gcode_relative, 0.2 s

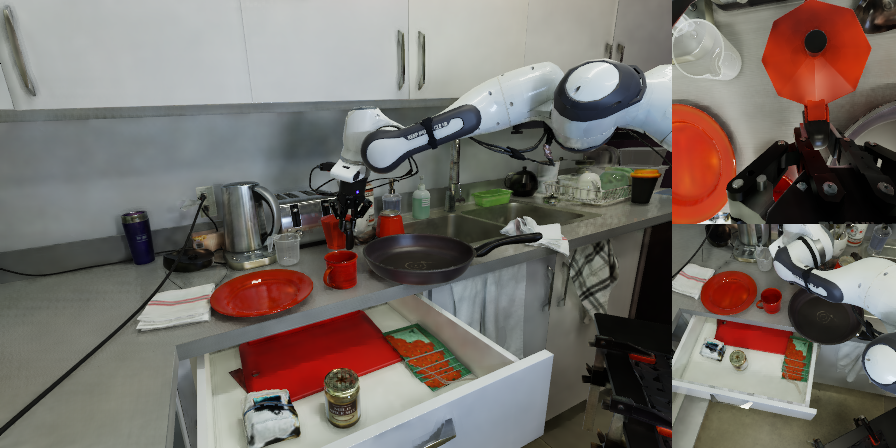R 822 -101 307, 26 -9 -96, -65 -75 -11, 26. Camera 355 708 568, 51 -82 -26, -86 -51 -7

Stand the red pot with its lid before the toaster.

G91 G1 X0.0 Y0.2 Z-16.4 A0.0 B0.0 C0.0 S0.0
